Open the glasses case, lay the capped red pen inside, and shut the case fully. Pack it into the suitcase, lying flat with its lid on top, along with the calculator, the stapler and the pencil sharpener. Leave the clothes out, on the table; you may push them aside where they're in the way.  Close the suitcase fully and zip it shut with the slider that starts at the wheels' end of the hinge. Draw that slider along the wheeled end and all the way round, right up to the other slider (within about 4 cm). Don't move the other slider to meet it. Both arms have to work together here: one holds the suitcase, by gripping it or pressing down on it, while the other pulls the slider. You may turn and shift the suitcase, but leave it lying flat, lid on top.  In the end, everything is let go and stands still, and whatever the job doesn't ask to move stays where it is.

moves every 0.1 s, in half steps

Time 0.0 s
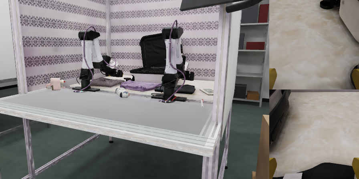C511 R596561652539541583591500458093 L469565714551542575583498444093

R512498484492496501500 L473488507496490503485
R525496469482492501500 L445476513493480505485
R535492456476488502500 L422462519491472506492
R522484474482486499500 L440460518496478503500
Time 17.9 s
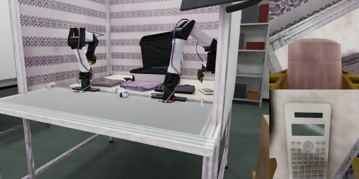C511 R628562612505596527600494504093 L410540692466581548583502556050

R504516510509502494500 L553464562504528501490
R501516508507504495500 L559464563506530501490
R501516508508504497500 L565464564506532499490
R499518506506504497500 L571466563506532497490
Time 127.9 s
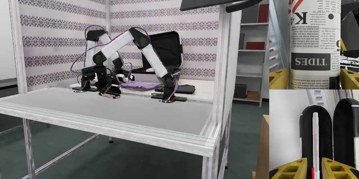C511 R461568571500574567557445561016 L463566586479540411471410467060

R502456439507494507500
R507472481506500501500
R506478499506504501500
R504478499506504501500
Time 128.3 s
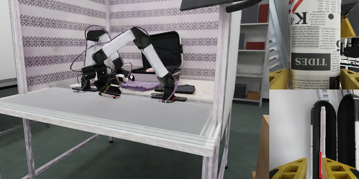C511 R461566565498574568556445562016 L463566586479540411471410466060

R500480498507502503500
R497482496505500503500
R497488496
R497492496
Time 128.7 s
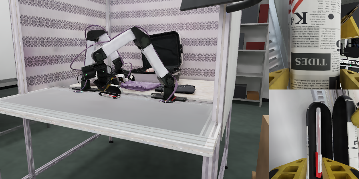C511 R462564566499572569557444560016 L463566586479540411471410466060

R497494496
R497496494
R499500496
R499500496
R499500496
R499500496
hold
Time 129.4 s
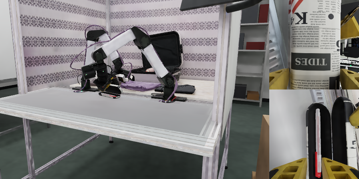C511 R461564566498572570557444560016 L463566586479540411471410467060

hold
hold
hold
hold
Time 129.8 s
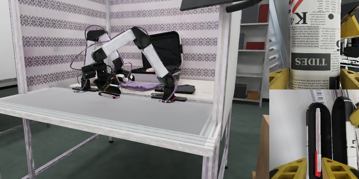C511 R461564566498572570557444560016 L462566586479540411471410466060

hold
R515484479487498504500 L502500498505500493500
R530468461473496510500 L502502498512500488500
R534466460471496511500 L502504498512498488500
R538460449462494514500 L501508496516498485500
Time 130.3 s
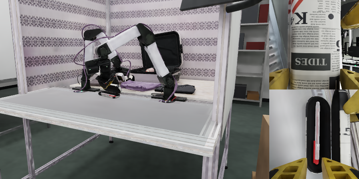C511 R465558562493576564558451565016 L462564586481545413468413463060

R543466442456494513500 L503514493517498483500
R539484451461494507500 L505514495516498485500
R542482445457490507500 L507516495519498483500
R545482440453488510500 L509518494521496480500
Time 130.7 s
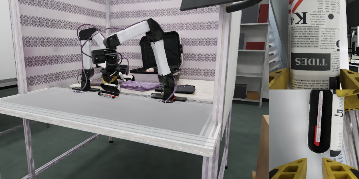C511 R471552556487585551559466573016 L460565585483552416462418457060

R538490449461490507500 L512518496517496483500
R542482448457486511500 L512518496521496480500
R548482449453484512500 L515520495523496478500
R563484477458488513500 L513518496526496471500
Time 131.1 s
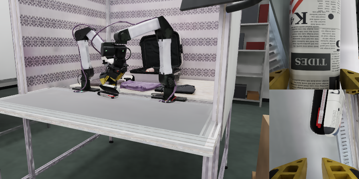C511 R480548551480592535557482580016 L459565584487561422454426450060

R559476502461494519500 L515516495528494471500
R548482520468500517500 L518518497526492473500
R537494541480506515500 L520520497526492473500
R531502554488510512500 L522520498524490474500
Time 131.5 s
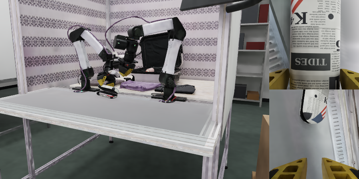C511 R491544557473593526559495580016 L457566584493571430446438443060

R529508562494512511500 L522518498524490472500
R515506542495508509500 L526514498518490477500
R517506542498508511500 L528514497518490477500
R524510549502510512500 L528514497520490474500
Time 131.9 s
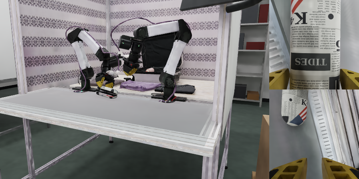C511 R496544566472592528565497576016 L457568584498578437441448438060

R537514567504516513500 L528512495521490470500
R523508551504512513500 L528512497516490475500
R523508551506512513500 L528512499516488475500
R527514552508514513500 L528512499518488473500
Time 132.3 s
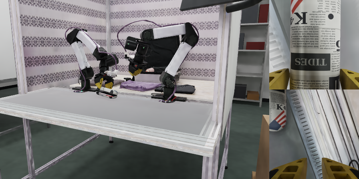C511 R503545573472590532571497571016 L456569583503582443437458435060

R541520564510520513500 L528512497519488470500
R526512548508514513500 L530510499516488475500
R515504556510514511500 L530512499516486475500
R511500567512516510500 L530512499518486473500
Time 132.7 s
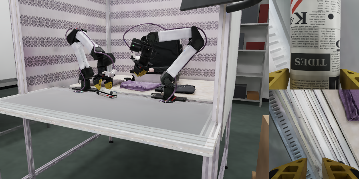C511 R511547582473588539578497562016 L456570583510587451432470433060

R516498583512522512500 L528512497519486468500
R506496560510512513500 L530510499514486473500
R496488561512508510500 L530508499514486473500
R491482568512508510500 L530508499514486473500
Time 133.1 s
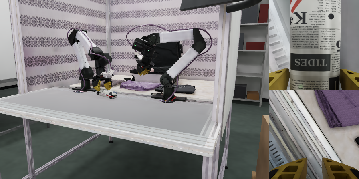C511 R515547593477586546586495552016 L456571583517589459429482432060

R493478582514512510500 L528508499517486471500
R486478565512506510500 L530508499512486474500
R481474554510500513500 L530508499510486476500
R480472548510498514500 L530506499507486479500
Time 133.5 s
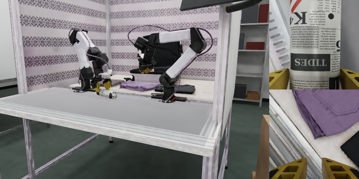C511 R520545604484583554591491541016 L456572583525591466428495431060

R482470548510500514500 L530506497505486481500
R477470542509498515500 L530506495503486483500
R472468539509496515500 L529506493503486483500
R471468535509496517500 L529504493501486484500
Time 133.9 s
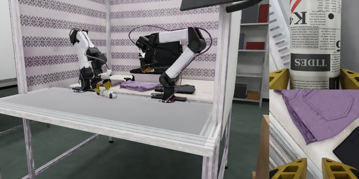C511 R523544608487582556592489538016 L456572584528591469428499431060

R469470533509496517500 L529504493501486484500
R471470531509496517500 L529504493501486484500
R471470533509496519500 L529504493501486484500
R471470533509498519500 L528504495502488486500
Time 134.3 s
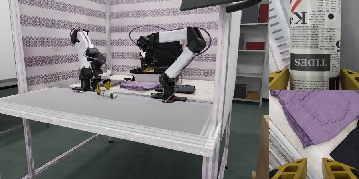C511 R524543611488581558592488536016 L457572583532590470430502429060

R470472529509496519500 L522504498502492488500
R467472524507494517500 L513504504503494491500
R465474520507494517500 L507506505503498495500
R465474520507494517500 L507506505
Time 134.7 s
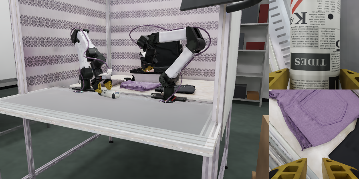C511 R524543612488581558593488536016 L459572582536589471431504427060

R466476518507494517500 L505506505
R466474518507494517500 L503506506
R470476517507496517500 L501506506
R478482514504498513500 L501506506
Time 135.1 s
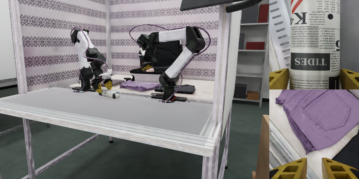C511 R521541613483579559592492537016 L459572582536589471432504427060

R485490509503498508500 L501506506
R492496503 L501506506
L501506506
L499506506
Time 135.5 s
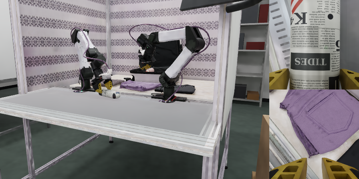C511 R519540614481578560592494538016 L459572582537588471432505427060

L499506504
L499506504
L499506506
L499506506
R520496523500512502529 L499494508
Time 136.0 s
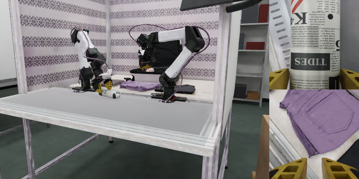C511 R520540614481578559592494538023 L459572582537588471432505427060

R540490546503522506529 L497480509
R550486559503528508514 L497472509
R551478561508526509500 L498460511500500502500
R548474559508524509500 L497446509
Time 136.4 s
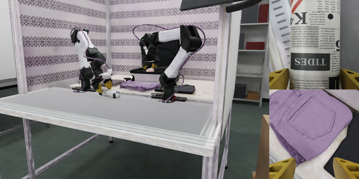C511 R529539623490577563598496521045 L459572584536589474432506427060

R553472560510524509500 L496436503496500501500
R558474555511522508500 L498426500492496499500
R563474552511522506500 L500418500489490498500
R565472550513522506500 L500414500487486496500
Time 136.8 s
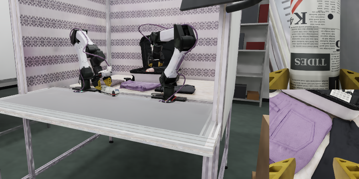C511 R541536631499575567600498504045 L458567587536591478434508425060

R540476536511512504500 L501428496487488496500
R542476532511510504500 L497430505487484496500
R552474530511512504500 L493426509488480498500
R571470537513520504500 L490416512485474496500
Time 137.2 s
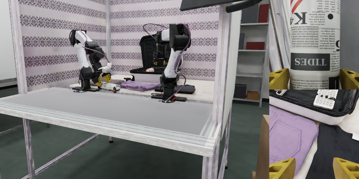C511 R549534635504572569600499495045 L457563590537591482440509420060

R547474529512512502500 L494424503485480494500
R542472536514508500500 L493428509487478496500
R545466541516508499500 L491428518488474498500
R563458552520514499500 L489418522487470496500
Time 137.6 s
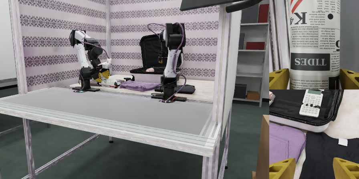C511 R559531639512570571599499485045 L456557593540591486450509414060

R555448566524510496500 L495414521485468494500
R543444576527504493500 L502418524487464494500
R534440584527502493500 L507424529489462496500
R522452561523500494500 L504440522491472495500
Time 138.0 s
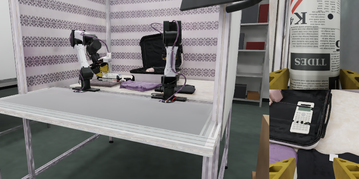C511 R568526650519562576597498478045 L456547597544589492466508406060

R519448564523500494500 L517446519491472495500
R518446570525498492500 L530450519491470495500
R524442585527498491500 L544444519491466495500
R521454565523500492500 L534448511489474494500
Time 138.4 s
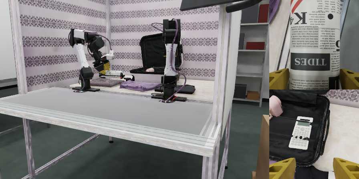C511 R571521660521555581597496478045 L461544600545589499480509402060

R521452565525500492500 L540452512491476493500
R522446571527500490500 L547454517491474493500
R528440587531500489500 L562452522491468493500
R523450567525500490500 L547454513490478491500
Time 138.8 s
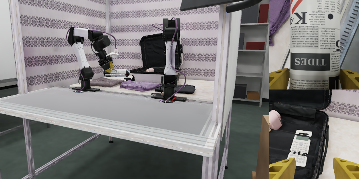C511 R573516670522547585597494478045 L468542604544589507495510401060

R525450565527502490500 L549454514490480489500
R528446570529502489500 L556452519490478487500
R534440586532502487500 L571450527490470487500
R529452564525502490500 L557452513490480486500
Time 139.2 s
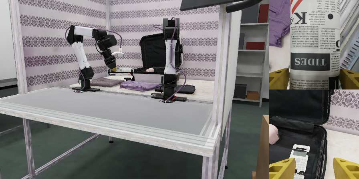C511 R577512681524538589597492477045 L474541609543589514510511401060

R529452564526502488500 L559452517489482484500
R531448568530504487500 L565450524489480484500
R538444585534504484500 L579446536489472482500
R532458562526504488500 L564450520489482482500
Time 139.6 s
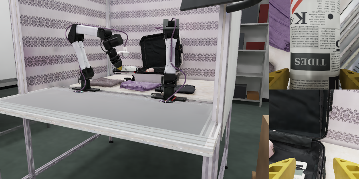C511 R580509691526528592597489476045 L482540616541589520525511404060

R536456561528506487500 L561450524491484481500
R541452564532508485500 L565450536493482481500
R548448581538508482500 L578448552493474481500
R540462556528508485500 L562452534493484481500
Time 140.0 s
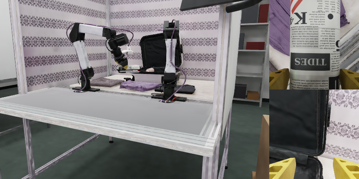C511 R584506702528516595596486474045 L488539624538589526538510408060

R541466550528508485500 L559452537495486481500
R545460549532510485500 L558450547497484480500
R551456563538512482500 L569450564497476480500
R544470545530510485500 L560452547497484480500
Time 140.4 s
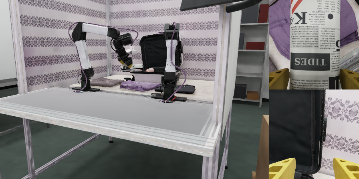C511 R589503711531503595594483470045 L494538633535588531550510414060

R530478523521508490500 L555452550499484480500
R519474505515506493500 L552452558499484480500
R514470500513506496500 L557450576498478478500
R514478500510506496500 L552452556499484480500
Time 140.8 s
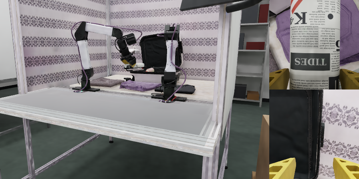C511 R591502713532498595593482468045 L498538643532588536561510421060

R514486500508506499500 L548454557501486480500
R514488500506506499500 L547452563501486480500
R512492500506504499500 L548452583503480479500
R510498500 L543452564503486479500
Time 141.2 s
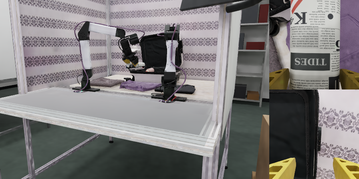C511 R592499713533494594593483466045 L501538654528587540570510429060

R507506503 L539454563503486479500
R503510504 L536454569505486479500
R500506502 L537454589505480479500
L536454569505488481500
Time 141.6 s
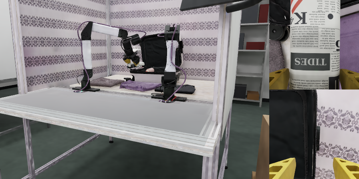C511 R592500713534494594592483466045 L502538665524587544578510438060

L540454568505490481500
L542454572507490481500
L545454588507486481500
L557458590507488481500
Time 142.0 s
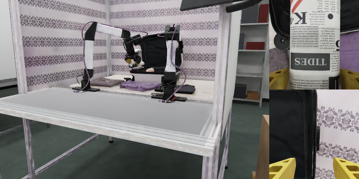C511 R592500713534494594592483466045 L504539676520586547583511445060

L569460586509492480500
L575458575509496480500
L584458567509500480500
L591458562509502480500
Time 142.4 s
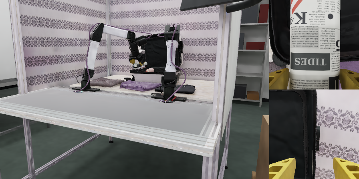C511 R593500713534494594592483466045 L511540685518586548586511449060

L588458556509504480500
L588460554507504483500
L590462556507504483500
L584460553508504485500
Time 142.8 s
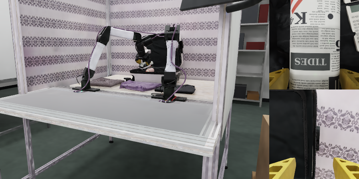C511 R593500713534494594592483465045 L526540694522583551586508450060

L575476548504504489500
L571486547503504491500
L560488543501504494500
L544512533497504496500
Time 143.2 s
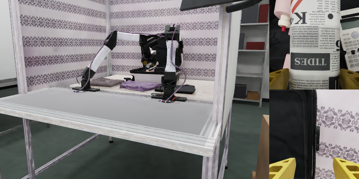C511 R593500713534494594592483465045 L537544701523582552586507450060

L531532525494504499500
L523526516492504499500
L523536515489504498500
L522538511489506496500
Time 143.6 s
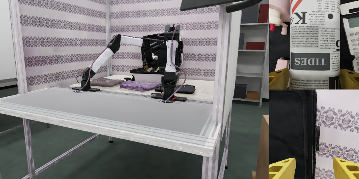C511 R593500713534494594592483465045 L538554703518585550586511451060

L519528507489506492500
L521530505489506492500
L525532504490506489500
L527532506490506489500
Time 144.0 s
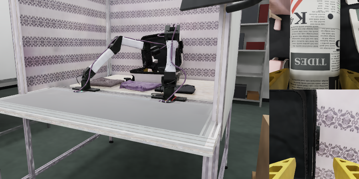C511 R593500713534494594592483465045 L538560703516587547586511451060

L525528506492504489500
L525520506492504489500
L525510506494504487500
L525510506494504487500
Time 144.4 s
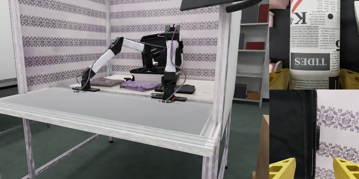C511 R593501713534495594592483466045 L538565704514588545586511450060

L523512504492504489500
L523516502492504489500
L523518502490504489500
L522512500492504489500
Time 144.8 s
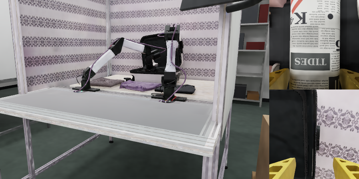C511 R593501713534495594592483466045 L538567704514588545586512450060

L522508500492504489500
L520508501492504489500
L520508501492504489500
L520508501492504489500
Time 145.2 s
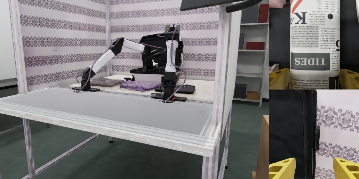C511 R593501713534495594592483466045 L539567704515588545586511450060

L520510501492504489500
L516508499492504491500
L512508498493504495500
L508508497
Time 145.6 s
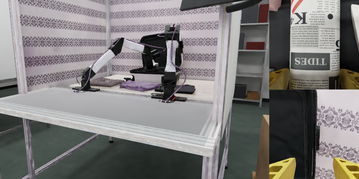C511 R593501713534495594592483466045 L540568705519588543586506450060

L505506495
L503506495
L501506496
L499506496
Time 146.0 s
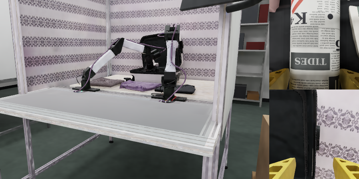C511 R593501713534495594592483466045 L541568705520588542586505449060

L497506496
L497506496
L495506497
L495504497
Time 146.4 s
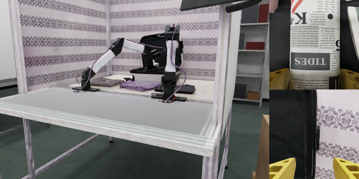C511 R593501713534495594592483466045 L541568705520588542586505449060

L495504497
L495504497
L495504497500500502515
L493504497498500502515
L493502497500500502510
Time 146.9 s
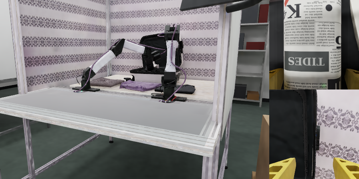C511 R593501713534495594592483466045 L541571704519590539585505448074

L496482501
L499472504506498497500
L499472504506498497500
R504498513 L494452499506498497500
R510496527 L490432491505498495500
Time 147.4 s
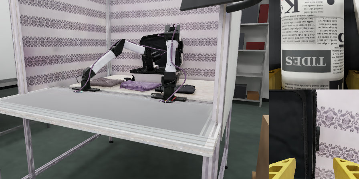C511 R593498713534493594592483465045 L541572703518590539585505448074

R514500534 L485404484507498493500
R515524540 L483378483509498490500
R515556544488500502500 L484358478512500486500
R510568537484500503500 L491384483510500488500
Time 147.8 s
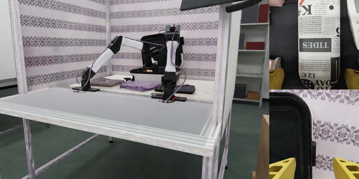C511 R595491716535488593592484464045 L538563702519590539585505448074

R510564537484500503500 L489392480510500488500
R510552535488500502500 L483400481511500490500
R511546541490500502500 L478390479511500490500
R513550540490498502500 L468376489512502484500
